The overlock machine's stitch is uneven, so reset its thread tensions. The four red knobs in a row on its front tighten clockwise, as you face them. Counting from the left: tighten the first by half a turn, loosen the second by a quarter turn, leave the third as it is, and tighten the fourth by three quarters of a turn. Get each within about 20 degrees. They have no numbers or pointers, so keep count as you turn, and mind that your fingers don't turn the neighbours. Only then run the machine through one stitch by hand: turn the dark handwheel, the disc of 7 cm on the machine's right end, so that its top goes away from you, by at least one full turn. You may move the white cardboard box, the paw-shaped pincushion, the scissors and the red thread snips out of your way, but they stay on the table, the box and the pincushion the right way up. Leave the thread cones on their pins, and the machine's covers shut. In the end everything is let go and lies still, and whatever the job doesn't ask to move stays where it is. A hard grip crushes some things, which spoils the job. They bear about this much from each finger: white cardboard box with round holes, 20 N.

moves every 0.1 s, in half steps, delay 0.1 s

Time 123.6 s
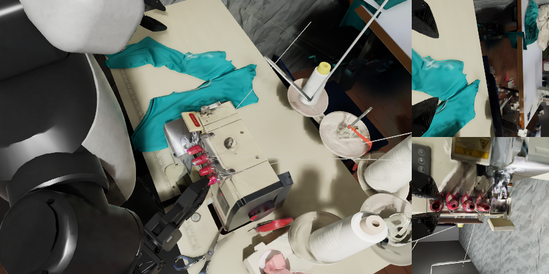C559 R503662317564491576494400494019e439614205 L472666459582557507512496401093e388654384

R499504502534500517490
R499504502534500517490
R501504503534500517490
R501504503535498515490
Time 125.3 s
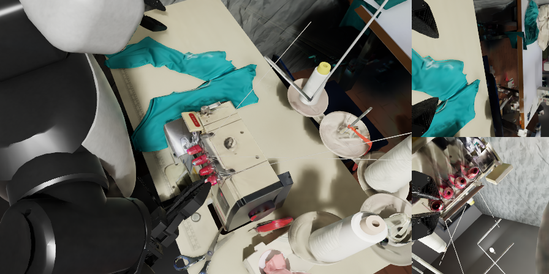C559 R503661317571465561521429433020e444629212 L472666459582557507512496401093e388654384

R500500500500500500511
hold
hold
hold
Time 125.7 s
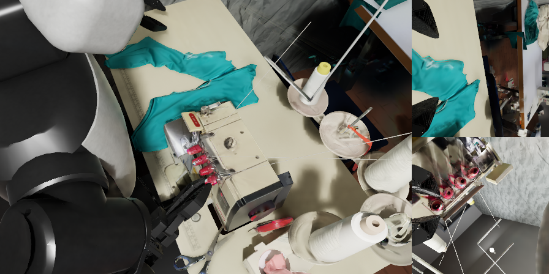C559 R503661317571465560521429433031e444629212 L472666459582557507512496401093e388654384

hold
R500498500485500494500
R501498498471500487500
R498494495465500485500
R495496496465500485500
R494496498466500483500
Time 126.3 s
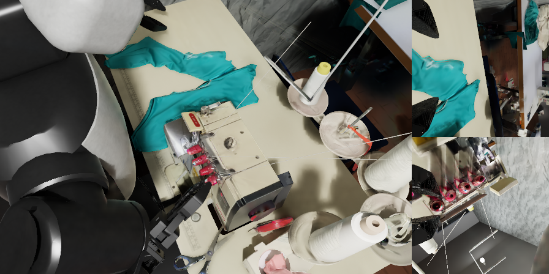C559 R503661317569472567514415450031e443624209 L472666459582557507512496401093e388654384

R496498498466500483500
R498498499465500485500
R498496499465500485500
R498496499465498485500
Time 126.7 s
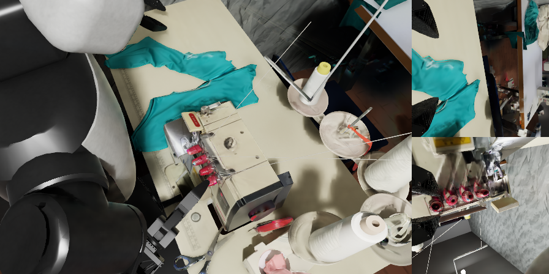C559 R503662317566482573503404474031e441618206 L472666459582557507512496401093e388654384

R498498499465498485500
R501498498465500485500
R498496499465500485500
R498496499466500483500
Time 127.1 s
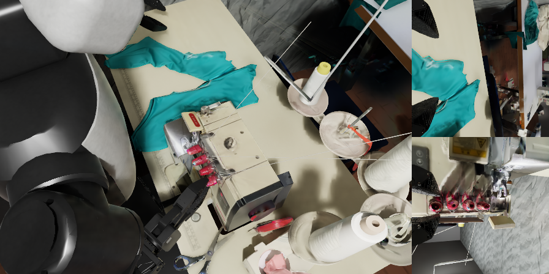C559 R502662317564497577491400503031e439612204 L472666459582557507512496401093e388654384

R500498500466500483500
R501498498465502485500
R501498498467502486500
R501498498467500486500
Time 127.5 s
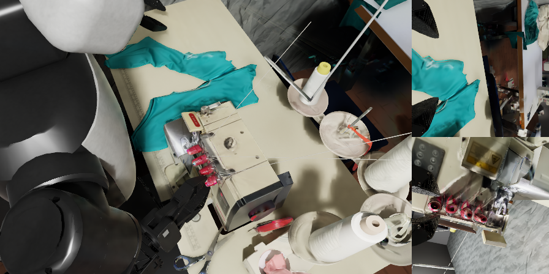C559 R502662317564507576480405526031e436608203 L472666459582557507512496401093e388654384

R503498499465500485500
R504496500466500483500
R504498500466500483500
R505500498466500483500
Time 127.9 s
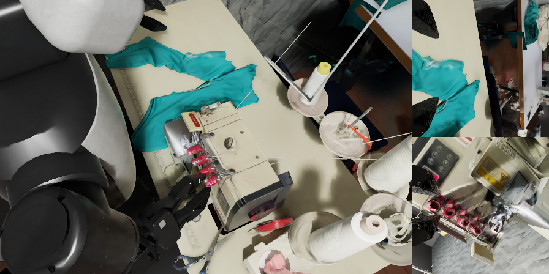C559 R503662318566519573470418549031e433605204 L472666459582557507512496401093e388654384

R505500498465502485500
R503498497480502491500
R503496499
hold
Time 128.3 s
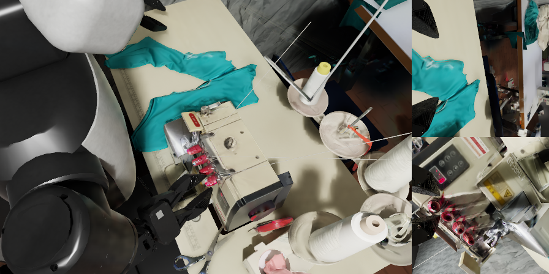C559 R503663317568527568464431563031e430603205 L472666459582557507512496401093e388654384

hold
R500498500500500500478
R500498500500500500478
R500498500500500500484
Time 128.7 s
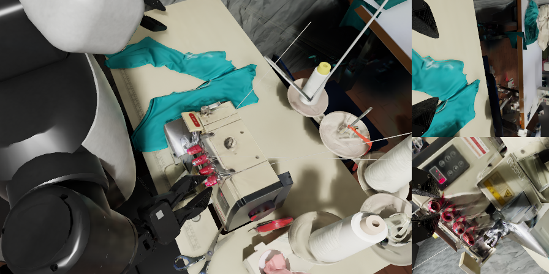C559 R503663317568527568464431563023e430603205 L472666459582557507512496401093e388654384

R501500498500500500491
R501500498500500500491
R501500498500500500491
R501502498507500503490
R502504496517500507490
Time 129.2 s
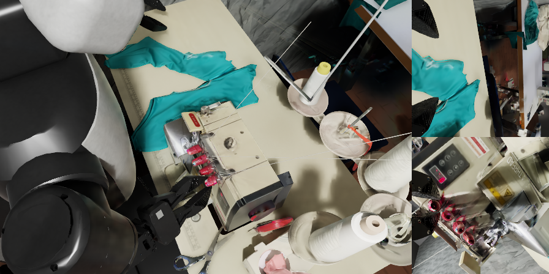C559 R503663317568526569464430562020e430603205 L472666459582557507512496401093e388654384

R502504496526500511490
R502504496531500513490
R501504498533500514490
R501504498532502516490
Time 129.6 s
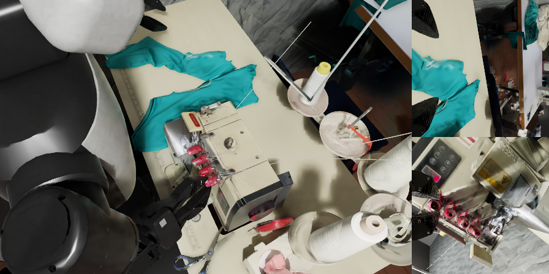C559 R503662317565516574472414543020e433606204 L472666459582557507512496401093e388654384

R501504498532502516490
R503504499535500515490
R503504499535500515490
R500504500532500516490
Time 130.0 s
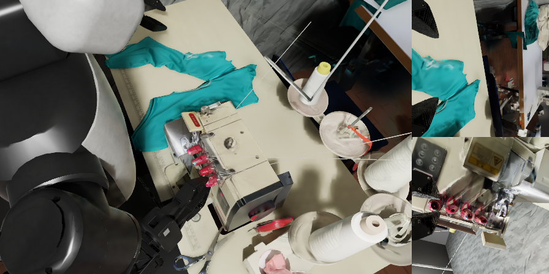C559 R503662317564503577483403519020e437609204 L472666459582557507512496401093e388654384

R500504500532500516490
R502504501535500515490
R502504501535500515490
R502504501532500516490
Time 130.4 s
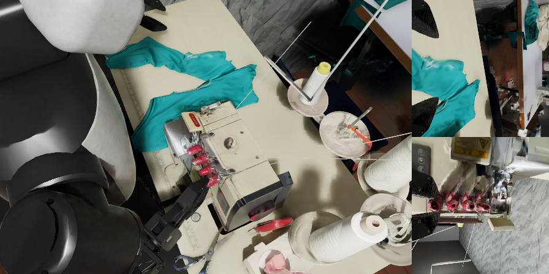C559 R503662317565491576494400493020e439614204 L472666459582557507512496401093e388654384

R500504500532500516490
R499504502535500515490
R499504502535500515490
R501504503535500515490
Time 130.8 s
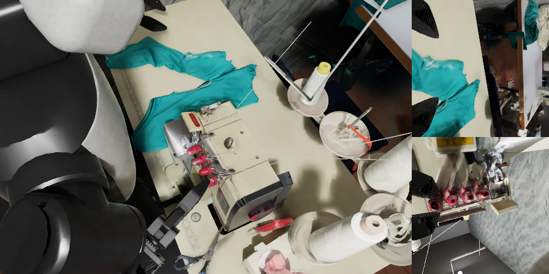C559 R503661317566481572504404471020e441618206 L472666459582557507512496401093e388654384

R501504503532498516490
R499504502532498516490
R499502502535500515490
R501502503535500515490
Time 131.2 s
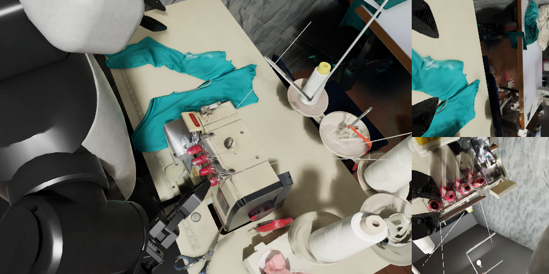C559 R503661317569471567515416448020e443624209 L472666459582557507512496401093e388654384

R502500501528500512490
R501500498520500509490
R500500500511500505490
hold
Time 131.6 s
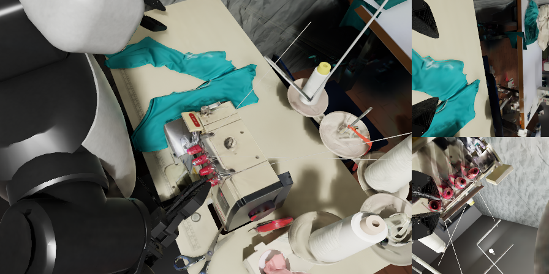C559 R503661317571465561521428434020e444629212 L472666459582557507512496401093e388654384

hold
hold
R496502489498500499540
R492506479494502498540
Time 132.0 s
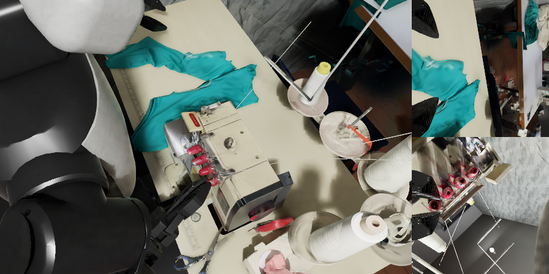C559 R503661317571465560521429433023e445629212 L472666459582557507512496401093e388654384

R493506482494502499540
R499508482492502499540
R505510478487504494533
R504510480489504495523
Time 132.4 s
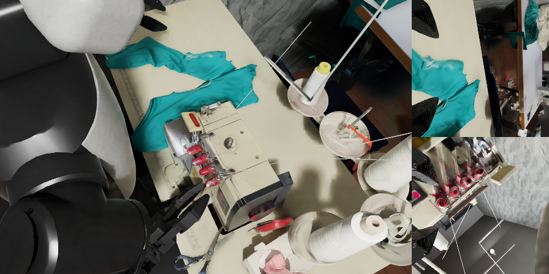C559 R503663312572467561518424438080e444626210 L472666459582557507512496401093e388654384

R506510481488504497510
R509512480485504496500
R507508483487504494500
R509508484487504494500
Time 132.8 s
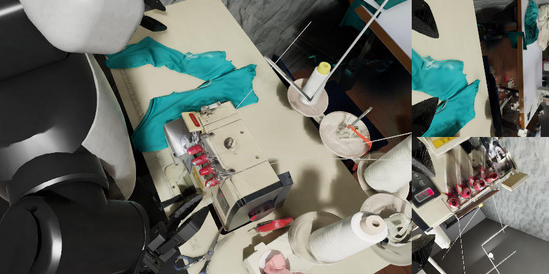C559 R504665309573471561514418444090e443623208 L472666459582557507512496401093e388654384

R512512481485504496500
R509510484486504496500
R509510484487504494500
R511512481485504494500
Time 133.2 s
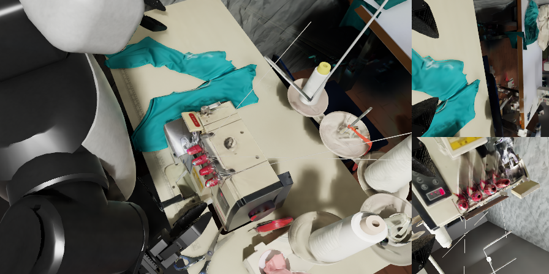C559 R506668306574474562510413452090e443622207 L472666459582557507512496401093e388654384

R510512482489504495500
R509512484486504496500
R512514481483506495500
R509510484489504495500
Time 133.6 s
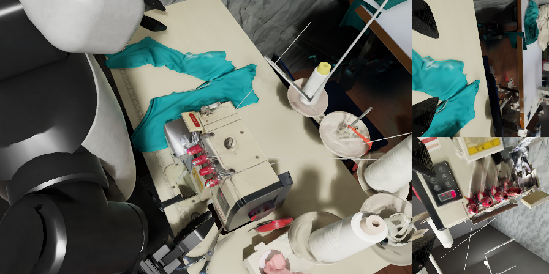C559 R509671302576478561504408462090e442620207 L472666459582557507512496401093e388654384

R509510484489504495500
R511514479485506496500
R510512482486504496500
R509510484487504494500
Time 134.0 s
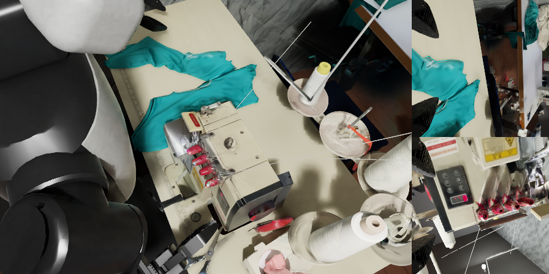C559 R511673299577481561501405469090e441619207 L472666459582557507512496401093e388654384

R513512484485506494500
R511512485488504497500
R514512488488504497500
R518514488485504496500
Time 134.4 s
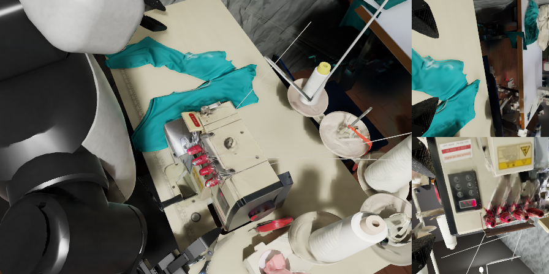C559 R513675296579484560497403478090e440619207 L472666459582557507512496401093e388654384

R515510491489504495500
R519510497491502496500
R523514501491502496500
R522508501493502497500
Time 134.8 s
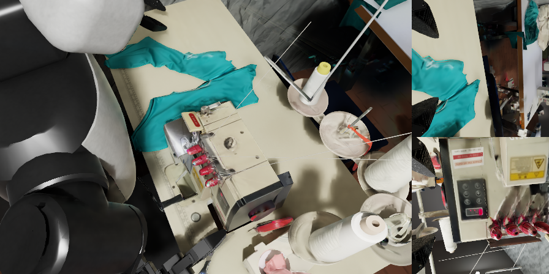C559 R517678295580487559494401486090e440620207 L472666459582557507512496401093e388654384

R520508504494502498500
R523508508494502498500
R520506509
R520506509497502497500
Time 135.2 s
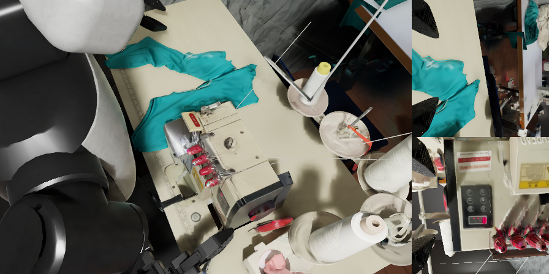C559 R521680295580489558493401490090e441622209 L472666459582557507512496401093e388654384

R524508510494502498500
R520506509
R518502510496500498500
R521504511496502498500
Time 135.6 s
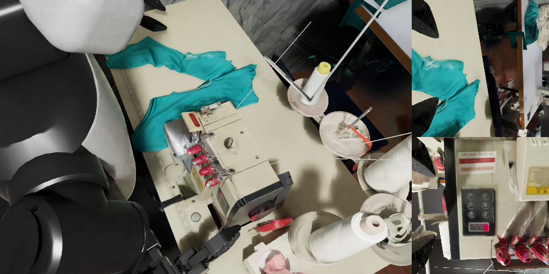C559 R525681297581490558492401493090e442625210 L472666459582557507512496401093e388654384

R519502511e497516512
R519502512499500497500
R521502511
R521500511
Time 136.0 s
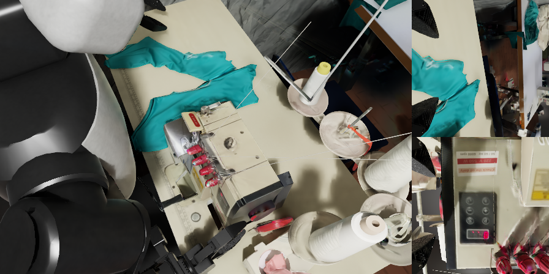C559 R530682300581490557491401495090e442628212 L472666459582557507512496401093e388654384

R519498512
R517498512
R515496511
R513498510498500499500
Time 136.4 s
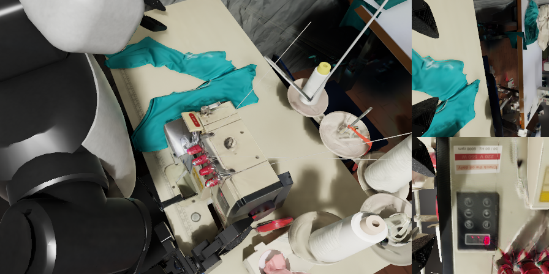C559 R533682302581490557491401495090e444630213 L472666459582557507512496401093e388654384

R513496510
R511494509
R509496510
R509496508
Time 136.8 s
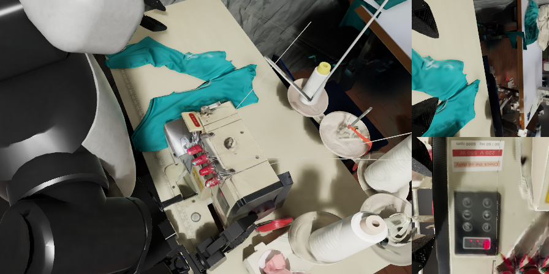C559 R535682303581490557490401496090e445631214 L472666459582557507512496401093e388654384

R508498508
R506498507
R506498507
R505498504
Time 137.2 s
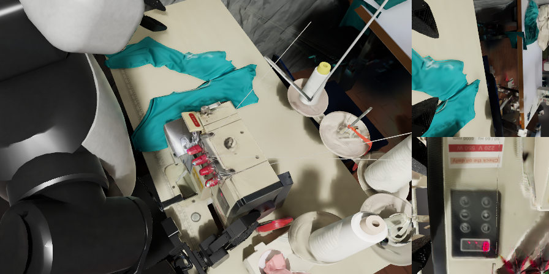C559 R537682304581490557490401496090e445632214 L472666459582557507512496401093e388654384

R505498504
R507498505
R506498507
R506498507
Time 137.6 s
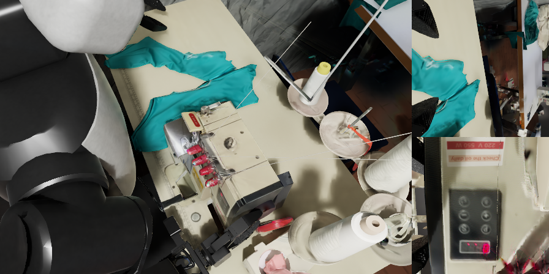C559 R538681305581490557490401496090e446633215 L472666459582557507512496401093e388654384

R506498507
R506498507
R504498506
R504498506
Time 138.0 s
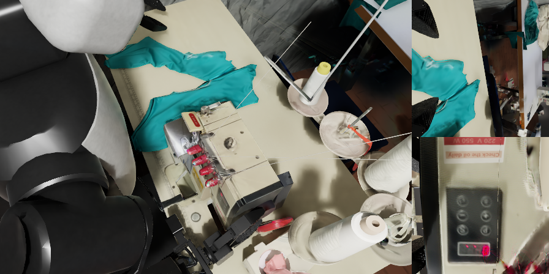C559 R540681306581490557490401496090e446633215 L472666459582557507512496401093e388654384

R505500504
hold
hold
hold
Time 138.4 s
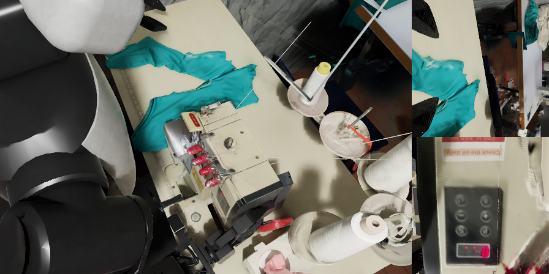C559 R540681306581490557490401496090e447634215 L472666459582557507512496401093e388654384

hold
R499500502500500500473
R499500502500500500473
R499500502500500500478
R498502499499500502491
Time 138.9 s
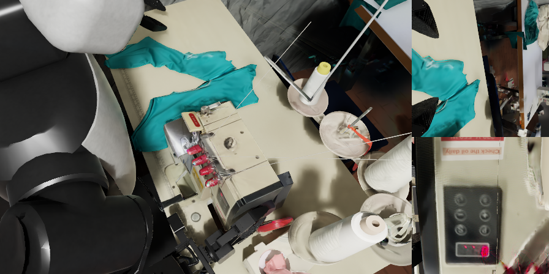C559 R540681306581489557490401496073e447634215 L472666459582557507512496401093e388654384

R498502499499500502491
R498502499500500500491
R498498499498500506490
R497494501494500513490
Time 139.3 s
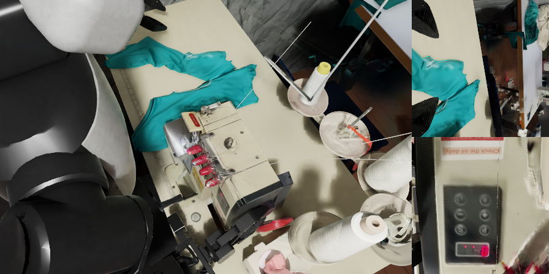C559 R540681306582490557491401496073e447633215 L472666459582557507512496401093e388654384

R497494501491500520490
R497492501490500524490
R497492501487498529490
R497492501486498533490
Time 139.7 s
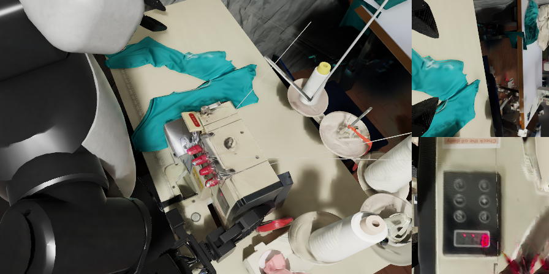C559 R540682307582509557508400504073e447628211 L472666459582557507512496401093e388654384

R499492502486500533490
R499492502486500533490
R499492502486500533490
R501492503486500533490
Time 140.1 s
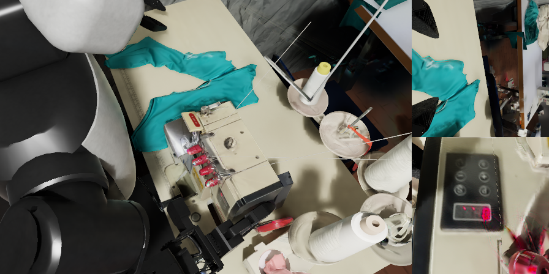C559 R540683306576537554534407516073e450623206 L472666459582557507512496401093e388654384

R501490503488500534490
R503492503488500534490
R503492503486500533490
R500500500500500500490
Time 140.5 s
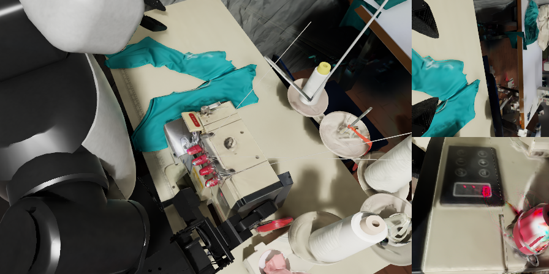C559 R540684306568552551548415522073e453622204 L472666459582557507512496401093e388654384

R500500500500500500490
hold
hold
Re500500500
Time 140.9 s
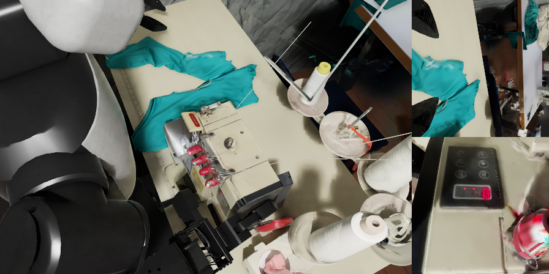C559 R540684306569551551547415522073e453622205 L472666459582557507512496401093e388654384

Re500500500
Re500500500
Re500500500
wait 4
R502498501498500506490
R503494503495500511490
R503494503493500517490
R503494503491500522490
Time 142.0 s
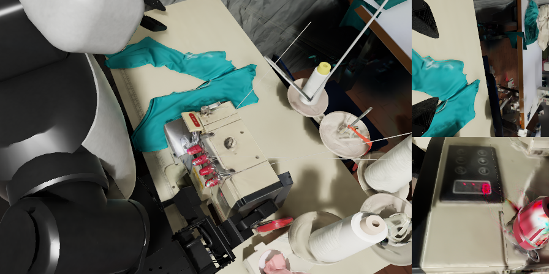C559 R540684306565559549554420525073e456624205 L472666459582557507512496401093e388654384

R505494504488500528490
R504494506487500529490
R506494507487500529490
R506494507487500529490
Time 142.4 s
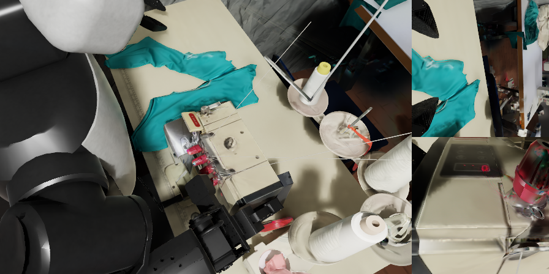C559 R539685306549577541571438532073e465628208 L472666459582557507512496401093e388654384

R507496505489500530490
R505496504489500530490
R505498504489500526490
R503498503491500522490
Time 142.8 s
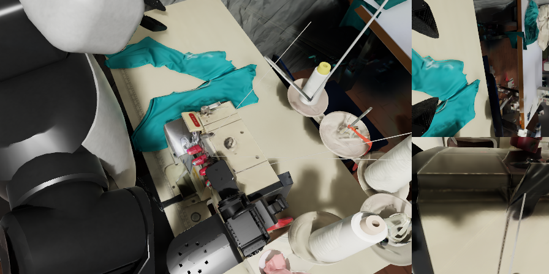C559 R538686306531589534582457537073e475634212 L472666459582557507512496401093e388654384

R505498504495500511490e524516521
R504498502498500506490e508510512
R502500501498500506490
R500502500497500507490
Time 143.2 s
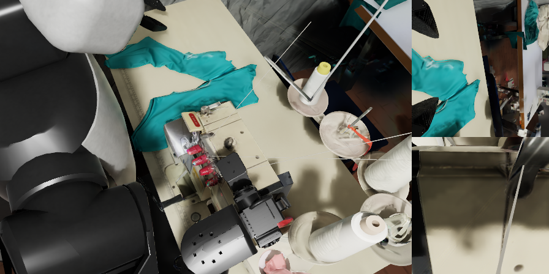C559 R538686305522593530586467539073e481636216 L472666459582557507512496401093e388654384

hold
hold
hold
hold
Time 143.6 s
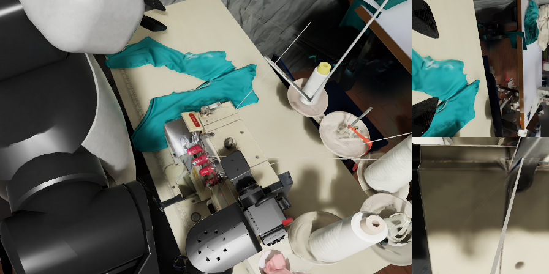C559 R537686305520594529587469539073e483637217 L472666459582557507512496401093e388654384

R500500500501500498518
R500500500501500498518
R500500500500500500515
R502498501500500500507
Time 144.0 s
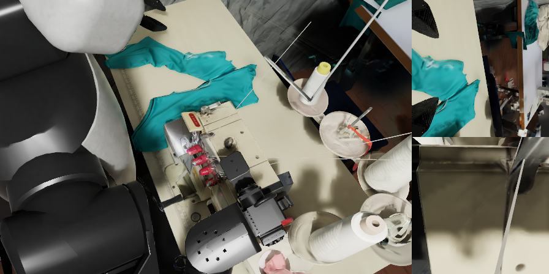C559 R537686305520594529587469539086e482637217 L472666459582557507512496401093e388654384

hold
hold
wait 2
R499500497507500488500
R497500497513500475500
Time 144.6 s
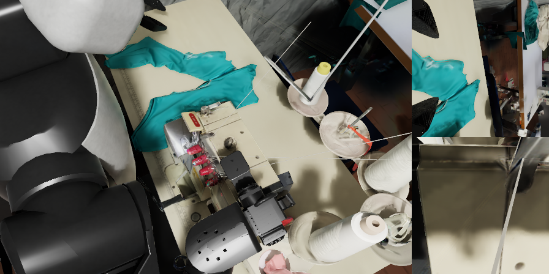C559 R538686306522593530586466539090e481636216 L472666459582557507512496401093e388654384

R484506491507500483500
R490506493508500482500
R502500501513500471500
R494504498513500469500
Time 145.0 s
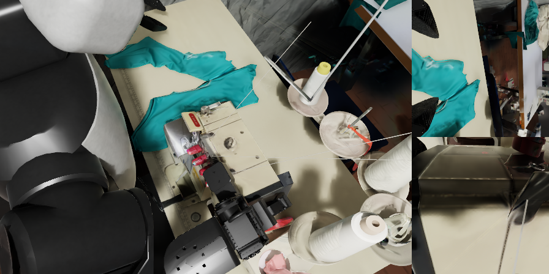C559 R539685306541582539576445535090e469631210 L472666459582557507512496401093e388654384

R493504497514500471500
R493506495514502471500
R497506492513502469500e434474491
R494508493513500471500
